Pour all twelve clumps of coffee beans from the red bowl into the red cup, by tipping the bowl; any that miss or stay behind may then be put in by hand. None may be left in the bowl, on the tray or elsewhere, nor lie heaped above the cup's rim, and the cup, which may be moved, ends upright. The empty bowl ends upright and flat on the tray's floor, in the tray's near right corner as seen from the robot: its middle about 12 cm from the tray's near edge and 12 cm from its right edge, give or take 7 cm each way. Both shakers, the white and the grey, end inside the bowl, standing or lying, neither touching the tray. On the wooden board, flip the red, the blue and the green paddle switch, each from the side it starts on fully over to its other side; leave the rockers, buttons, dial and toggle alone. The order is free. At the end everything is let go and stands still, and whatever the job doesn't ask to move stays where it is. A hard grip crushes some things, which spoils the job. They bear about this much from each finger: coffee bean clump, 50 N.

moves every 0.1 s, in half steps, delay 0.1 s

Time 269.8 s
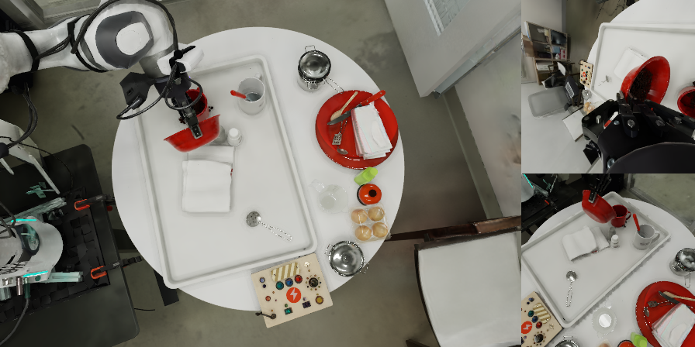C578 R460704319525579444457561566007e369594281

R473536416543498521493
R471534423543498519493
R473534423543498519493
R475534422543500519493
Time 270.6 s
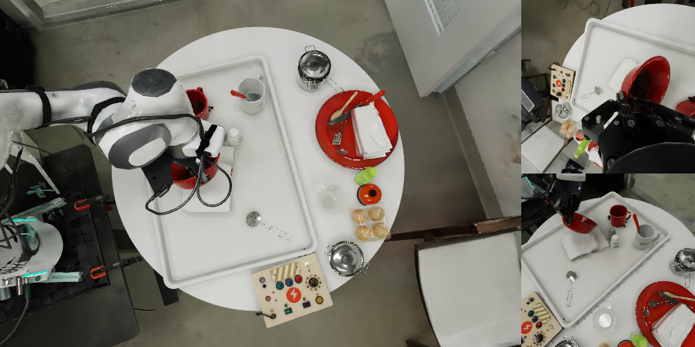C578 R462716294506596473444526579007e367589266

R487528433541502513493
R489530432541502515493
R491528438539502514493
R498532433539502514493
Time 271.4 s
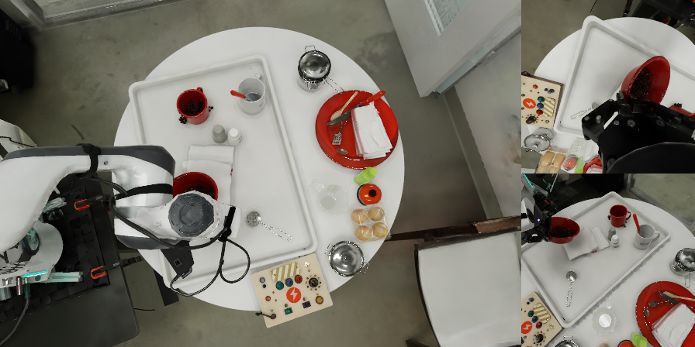C578 R461726270488599507440487579007e374591259

R514538438534504518493
R518546436534504518493
R520552438534504518493
R520558438534504518493
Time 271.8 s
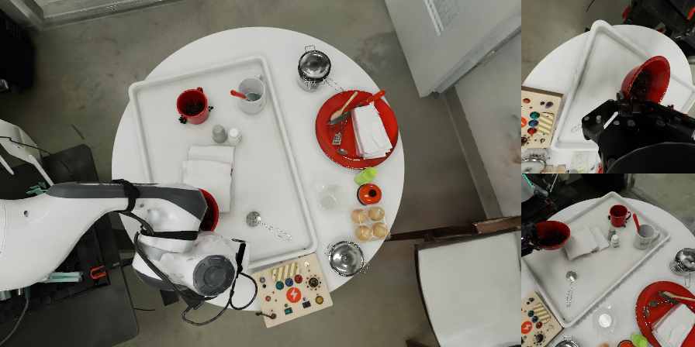C578 R462732259478595521440469574007e383595256

R520544459526506514493
R518548472520506510493
R518548490515508507493
R514546497515508505493
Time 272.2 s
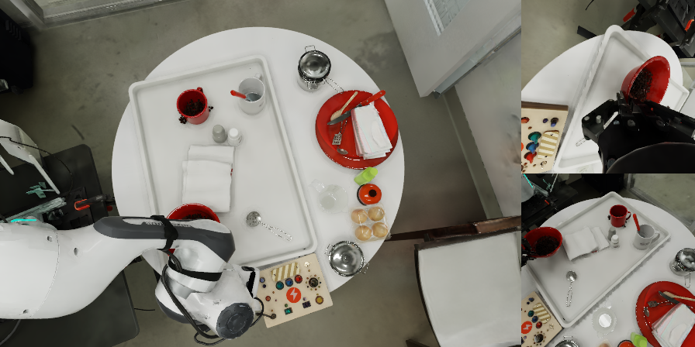C578 R463740250471590531442457569007e393603252

R511542500513508506493
R511536500512508504493
R509528501512510504493
R510520503510510503493
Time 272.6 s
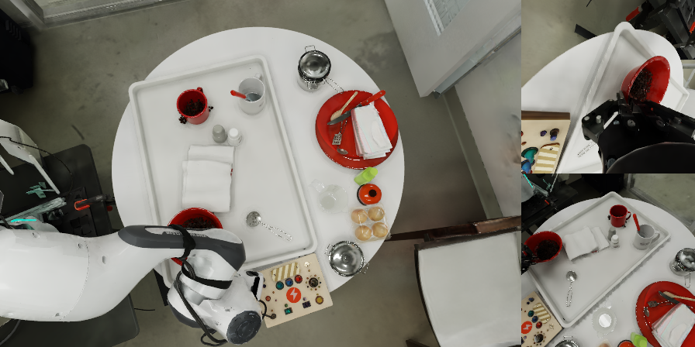C578 R463746248468588534442453567007e399608251

R508514506509510501493
R507512508509510501493
R507512513507510502493
R505512513506512500493
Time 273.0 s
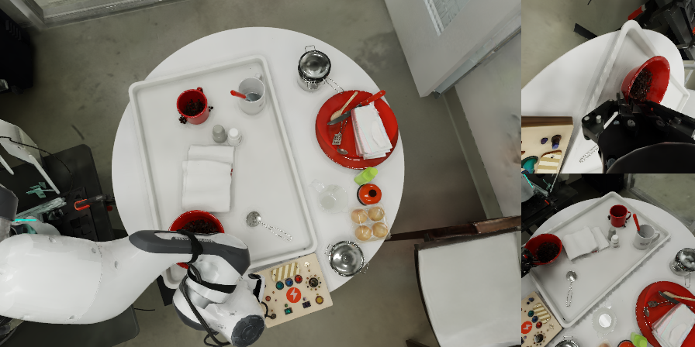C578 R464750247467588535442452566007e402611250

R505510513506512500493
R504506511506512500493
R506502511506512498493
R506498511506512498493
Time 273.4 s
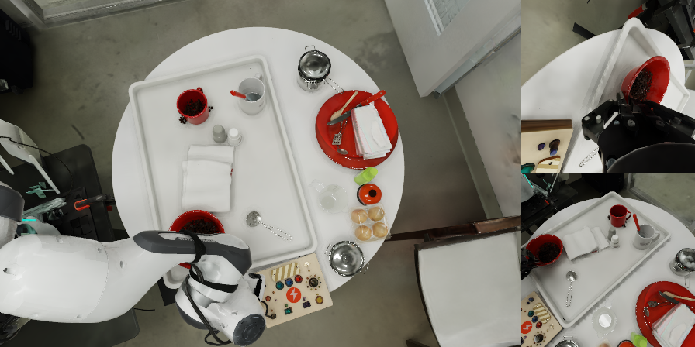C578 R464751247466587536443451566007e403612250

R506498511506512498493
R506498511504512499493
R506498511504512499493
R505498507504510499493
R501500504502508499493
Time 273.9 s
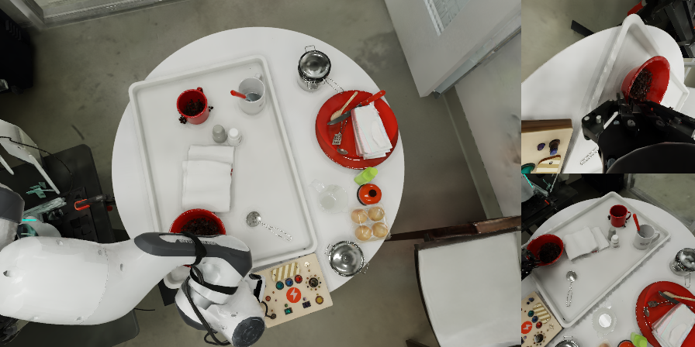C578 R464751248467587538444450566007e403612249

hold
hold
R497500503498502501535
R497500503498500501535
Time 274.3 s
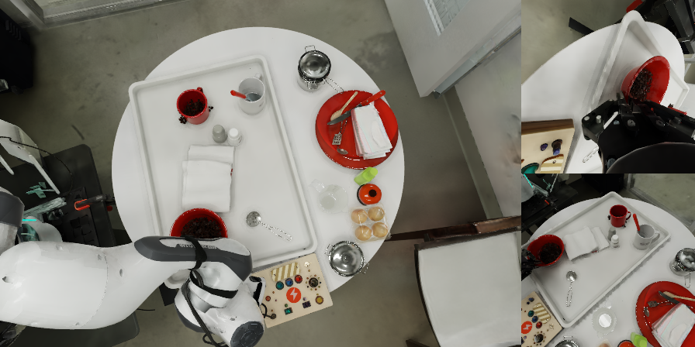C578 R465751248469586540446449567008e403612248

R496500501498500501533
R496500499498500501524
R495500498498500501516
R495500498498498501507
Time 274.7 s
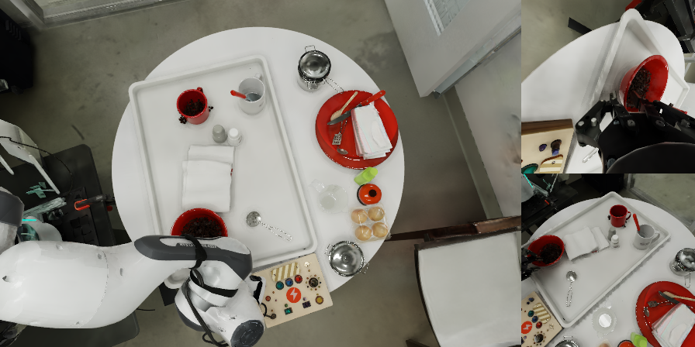C578 R465751248469586540446449567039e403612248

R495500498
R496500499
R497498497
R497498497
R499498496
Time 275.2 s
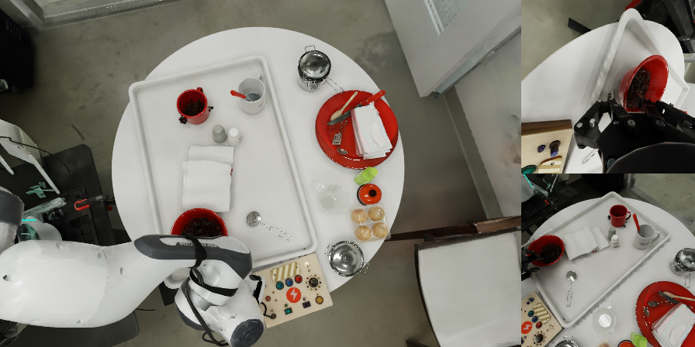C578 R465752249468586540446449567042e403612248

R498498494
R498498494
R509468482
R520440472
R528410494496510499500
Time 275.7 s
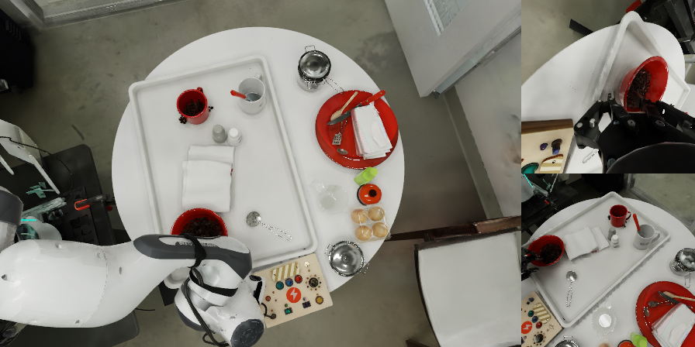C578 R465750247468587538446450568042e402611249

R533390522494522500500
R527408558490530501500
R517434585489536504500
R503464580489530504500
